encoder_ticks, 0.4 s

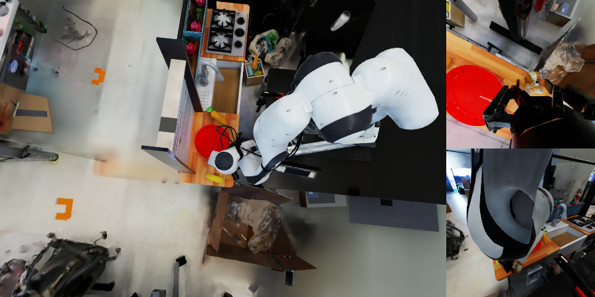R joints 25 53 1 -113 -8 157 3, 459 235 24, -13 -8 -99, -50 87 0, 68. Camera 507 392 1144, 1 -21 -98, -99 -13 2
2332,2648,2062,760,1955,3836,2085,68

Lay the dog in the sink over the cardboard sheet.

2328,2649,2064,756,1955,3848,2075,7
